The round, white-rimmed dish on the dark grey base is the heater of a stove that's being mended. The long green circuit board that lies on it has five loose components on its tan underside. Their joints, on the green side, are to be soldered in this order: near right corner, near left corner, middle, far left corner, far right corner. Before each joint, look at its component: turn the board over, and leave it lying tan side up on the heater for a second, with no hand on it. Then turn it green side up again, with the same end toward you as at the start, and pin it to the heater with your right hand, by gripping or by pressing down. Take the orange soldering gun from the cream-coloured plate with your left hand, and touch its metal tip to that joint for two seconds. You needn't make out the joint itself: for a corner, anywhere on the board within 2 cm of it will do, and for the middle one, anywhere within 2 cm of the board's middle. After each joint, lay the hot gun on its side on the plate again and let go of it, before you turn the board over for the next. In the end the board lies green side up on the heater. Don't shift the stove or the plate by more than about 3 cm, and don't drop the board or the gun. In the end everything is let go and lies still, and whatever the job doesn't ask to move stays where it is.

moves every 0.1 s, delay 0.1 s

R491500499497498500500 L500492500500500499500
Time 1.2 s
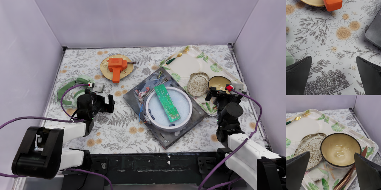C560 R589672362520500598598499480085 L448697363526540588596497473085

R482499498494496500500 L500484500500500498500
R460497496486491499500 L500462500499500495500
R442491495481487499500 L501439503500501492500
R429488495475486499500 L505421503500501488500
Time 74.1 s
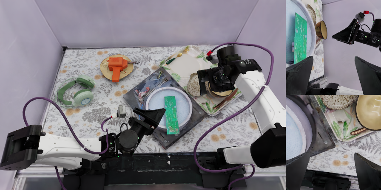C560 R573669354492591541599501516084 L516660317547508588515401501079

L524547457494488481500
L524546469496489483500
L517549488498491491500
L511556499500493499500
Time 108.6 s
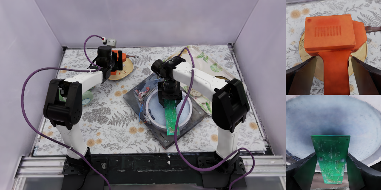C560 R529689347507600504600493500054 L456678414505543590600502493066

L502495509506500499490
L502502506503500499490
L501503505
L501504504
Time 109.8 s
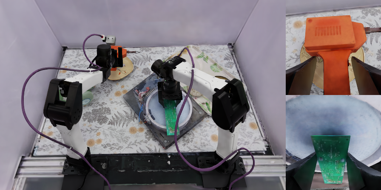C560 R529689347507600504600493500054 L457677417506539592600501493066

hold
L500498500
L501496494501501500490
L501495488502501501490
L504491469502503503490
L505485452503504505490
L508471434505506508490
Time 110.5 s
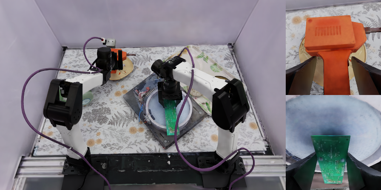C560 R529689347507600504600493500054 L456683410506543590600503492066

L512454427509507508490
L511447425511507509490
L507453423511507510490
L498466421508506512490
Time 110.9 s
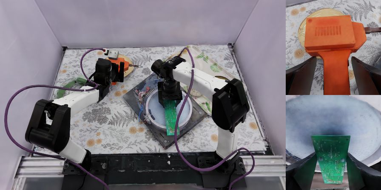C560 R529689347507600504600493500054 L462670387513534593598509483066

L490482419504505515490
L484492418501505518490
L480496418500506519490
L480496419501507521490
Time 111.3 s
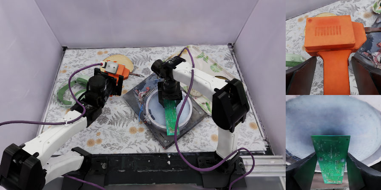C560 R529689347507600504600493500054 L462659363520526595595520475066

L480496419502509523490
L493497426504513527490
L505499433506517532490
L526508449506519532490
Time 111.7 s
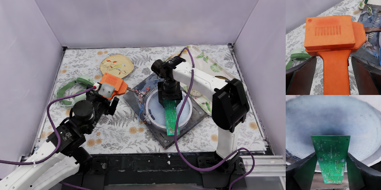C560 R529689347507600504600493500054 L464649338535516592586534462066

L541512462506520531490
L545510476506515524490
L546508485506512518490
L542502491506508510490
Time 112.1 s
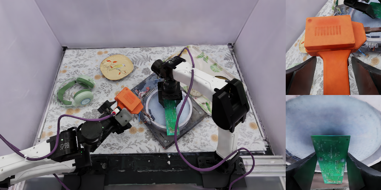C560 R529689347507600504600493500054 L481655324556524580561553441066

L538497493506506505490
L531494495506503501490
L527497497505502501490
L517498500504499501490
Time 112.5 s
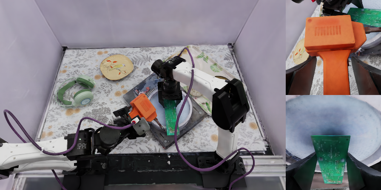C560 R529689347507600504600493500054 L493657320563524574553556436066

L510498503504498502490
L503498504504497503490
L499499504504496504490
L497500504503496505490
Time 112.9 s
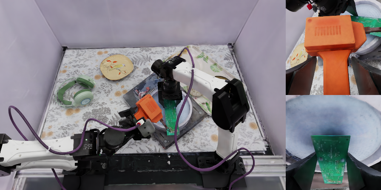C560 R529689347507600504600493500054 L497656320565521573554555436066

L496502504503496505490
L496503504503496506490
L496503504503496506490
L496502504502496505490
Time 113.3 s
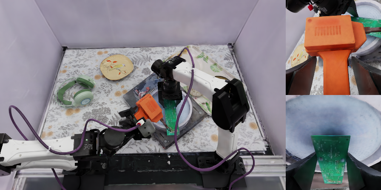C560 R529689347507600504600493500054 L497656320564521574554556438066

L497500503502498503490
L497498502
L498498501
L499498500
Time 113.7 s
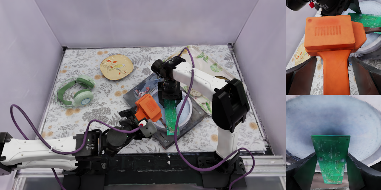C560 R529689347507600504600493500054 L496657321562522576554559440066

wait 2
L502501500499500501490
L503504499499500502490
L506508499499500504490
L508514499499500506490
L508515499498500507490
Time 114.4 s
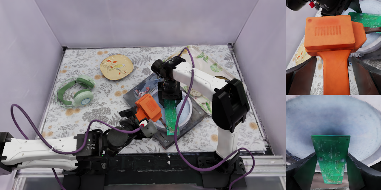C560 R529689347507600504600493500054 L497658321561523576552561440066

L507514500498500506490
L504510500499500504490
L502508500499500504490
L501506500
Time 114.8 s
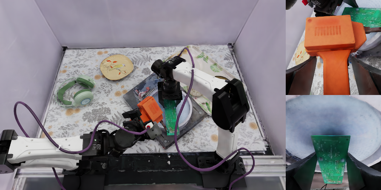C560 R529689347507600504600493500054 L498661321560527576548563439066

L501505500
L501504500
L500504500
L500503500
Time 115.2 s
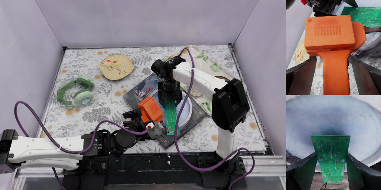C560 R529689347507600504600493500054 L499662321559528576548563439066

L499503500
L499503499
L499504499
L499504499
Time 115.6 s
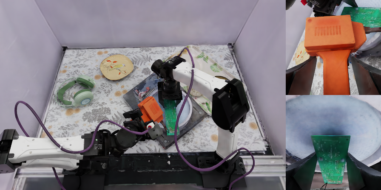C560 R529689347507600504600493500054 L499662321559528576548563439066

L499504500
L499504499
L499504500
L499503500
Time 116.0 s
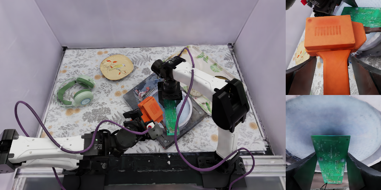C560 R529689347507600504600493500054 L499662321559528576548563439066

L499504500
L499503500
L499503500
L499503500
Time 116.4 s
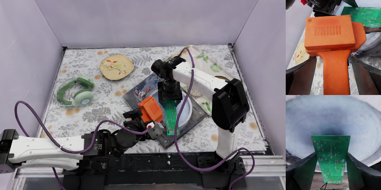C560 R529689347507600504600493500054 L499662321559528576548563439066

L499503499
L499503500
L499503500
L499503500
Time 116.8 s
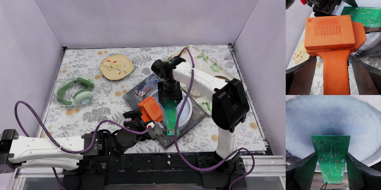C560 R529689347507600504600493500054 L499662321559528576548563439066

L499503500
L500503500
L499503500
L500502499
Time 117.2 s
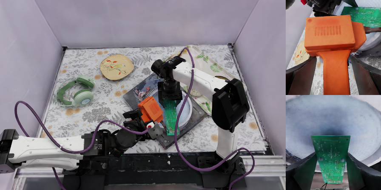C560 R529689347507600504600493500054 L499662321559528576548563439066

L500503499
L500503499
L499502500
L499502500
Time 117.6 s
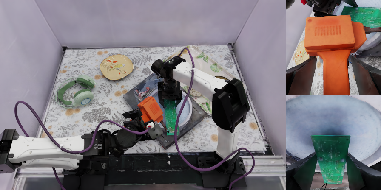C560 R529689347507600504600493500054 L499662321559528576548563439066

L499502500
L499502500
L500502500
L500502500
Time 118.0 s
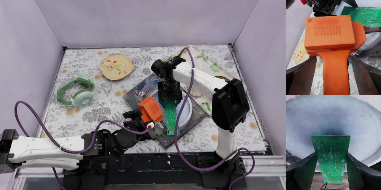C560 R529689347507600504600493500054 L499662321559528576548563439066

L497496499500500498490
L494490499500500495490
L486472499501500488490
L478454499502499480490
L465440511502493480490
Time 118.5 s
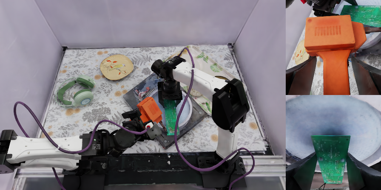C560 R529689347507600504600493500054 L496660320560529575547562438066

L455429524501485480490
L451439545497476485490
L452448559493470487490
R500500500 L463467568491470482490
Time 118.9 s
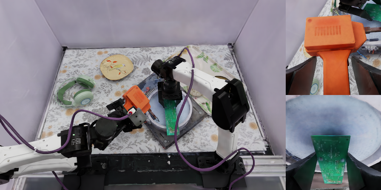C560 R529689347507600504600493500054 L480646332545525586565557449066

R500498500 L474484572490472478490
L487494574492478474490
L495491576496482471490
L501478581504484468490
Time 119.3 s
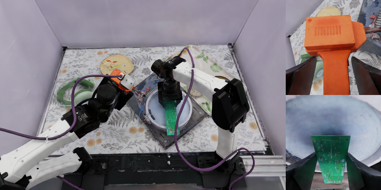C560 R529689347507600504600493500054 L466656354515543589581547464066

L504463586511484466490
L505459590518485466490
L504461593522486467490
L501471590525488468490
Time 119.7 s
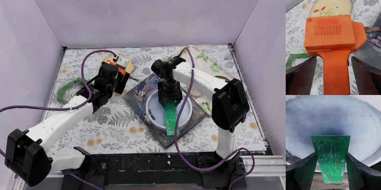C560 R529689347507600504600493500054 L462664376504548588592532479066

L499480586527490470490
L500481579529492472490
L501478575532494473490
L503471567533496475490
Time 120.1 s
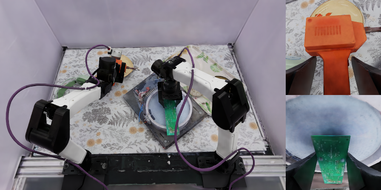C560 R529689347507600504600493500054 L457679395499546589598519492066

L503466562533497477490
L504458553532497479490
L504452547531498481490
L506444540530499483490
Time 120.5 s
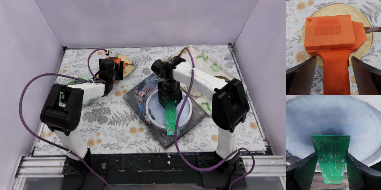C560 R529689347507600504600493500054 L454690405498541591599511498066

L508436537530500485490
L509430532529500486490
L509428529528500487490
L509427527527501488490
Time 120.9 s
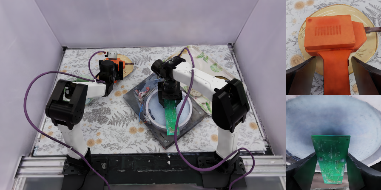C560 R529689347507600504600493500054 L454692408498538592600507499066

L509428526526501488490
L508430525526501489490
L508431524525500489490
R499498501 L507433523525500490490
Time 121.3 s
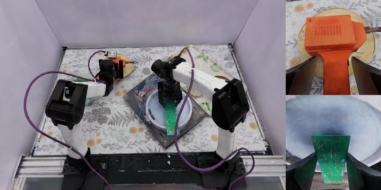C560 R529689347507600504600493500054 L455689409499535594600505499066

R499499501 L506439520522500491490
R499499501 L505449514519501493490
R499499501 L503459509515500495490
R499499501 L502467505512500497490
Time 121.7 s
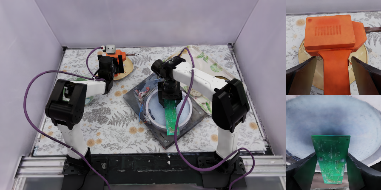C560 R529689347507600504600493500054 L456681414501525597600499500066

R499499501 L501472504510500498490
R499499501 L501478503509500499490
R499499501 L501485502506500499490
R499499501 L501493501504500500490
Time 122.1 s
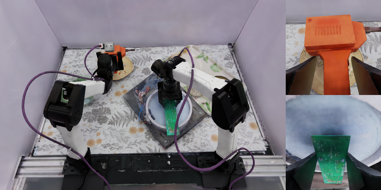C560 R529689347507600504600493500054 L456675414501518598600497499066

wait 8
L499508501500500500490
L499515501498500501490
L499530502495500502490
L501544502492500502490
L501557501489500503490
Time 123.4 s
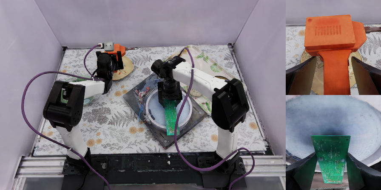C560 R529689347507600504600493500054 L456675415501518598600498499066

L500568500487500504490
L499567498487500504490
L499560497488500503490
L499548496490500502490
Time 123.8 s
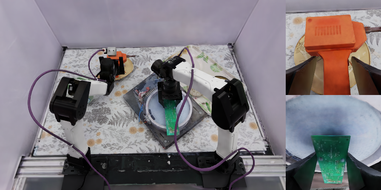C560 R529689347507600504600493500054 L456691414500529596600501500066

L499541496492500502490
L499533496494500502490
L500530496494500501490
L499526497495500501490
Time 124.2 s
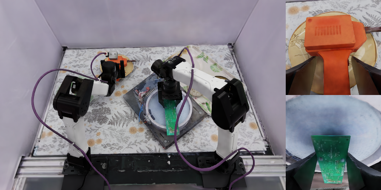C560 R529689347507600504600493500054 L456697414500533595600502499066

L499523497496500501490
L499522497496500501490
L500522497496500501490
L500521497496500501490
L500521497496500501490
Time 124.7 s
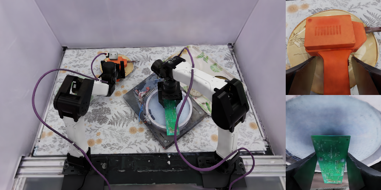C560 R529689347507600504600493500054 L456697414500533594600502499066

L499520497496500501490
L499514498
L499511497497500501490
L499511496496500501490
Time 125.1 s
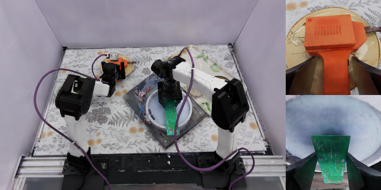C560 R529689347507600504600493500054 L456699414500533595600502499066

L499511496496500501490
R500498500500500500531 L499511489495502500514
R500497500500500500531 L500510482494503500514
R500485500500500500527 L500507476494504500514
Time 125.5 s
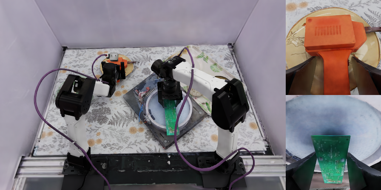C560 R528688347507600504600493500082 L456698415500529596600501500077

R501475499 L500511469490503501500
R514457500502498500500 L500506473488503502500
R527446499504497500500 L500501481486503502500
R554456500509494501500 L498497482484503503500
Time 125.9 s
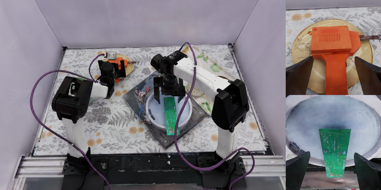C560 R528680349505600507600495500084 L456689413501522597600499499079

R576464503515492503500 L497495480482503503500
R590474506520489504500 L506486464482503497500
R591484509522486503500 L513480448481503490500
R576493517523484503500 L526490427480504481500
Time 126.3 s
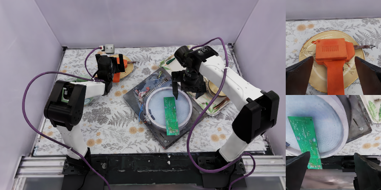C560 R553669349500598520600500500084 L456673411502520598600496499079

R566498519521483502500 L537508411478504474500
R545500517517484502500 L545532401474506470500
R529500514514485502500 L546545401472505468500
R511500510510486502500 L542544403472504467500
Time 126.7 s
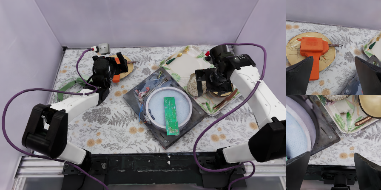C560 R573668352498594535600500505084 L469659389515515598594466491079

R501502507507489502500 L538539405474502467500
R498502504505491501500 L536537408475500468500
R498502502504494501500 L535539411475499469500
R499502501503495501500 L535547415475498471500
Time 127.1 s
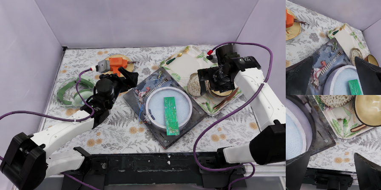C560 R573668354495592538599500512084 L485652362531510595571432484079

R499502500503496501500 L534554419475497473500
R500502500503497501500 L533559424476495476500
L532556430479493476500
R500499502 L531551434483491476500
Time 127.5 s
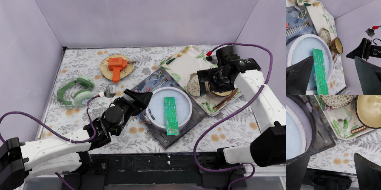C560 R573669353493592540599501515084 L503655335543509590539409491079

R500499502 L530549438486490476500
L529546441489489476500
L529540444491488475500
L526544457494489480500
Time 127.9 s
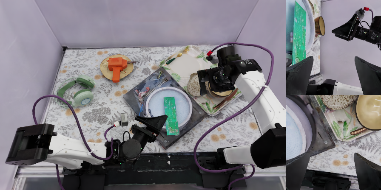C560 R573669354492591541599501516084 L518664312545506589509400502079

L527545468496490483500
L521548487498491490500
L516553497499494498500
L509550504500497504500
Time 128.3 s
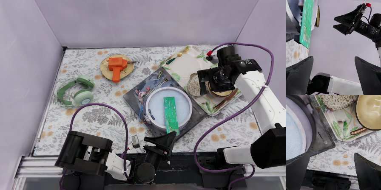C560 R573669354492591541599501516084 L527675304539501592487401507079

L506547506501499508500
L503543506502500512500
L502539506502500513500
L501529504502501512500
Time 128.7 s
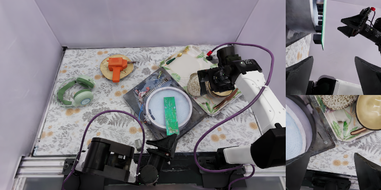C560 R573669354492591541599501516084 L529682305537501593485401507079

L501523502501501510500
L501520501501501510500
L501520502501501510500
L501520501501501510500
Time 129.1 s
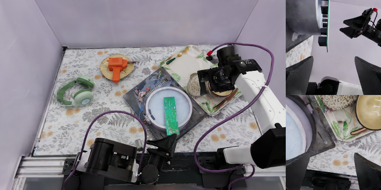C560 R573669354492591541599501516084 L529683306537501593485401507079

L500521501501501511500
L500521501502501511500
L500521501502501512500
L500519500502502512500
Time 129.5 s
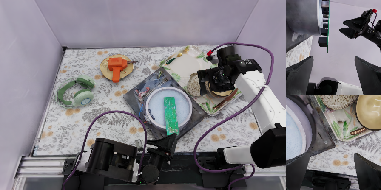C560 R573669354492591541599501516084 L529684306537501593485401507079

L500513499502502510500
L500511499502501509500
L499511500501501509500
L498511500501500509500
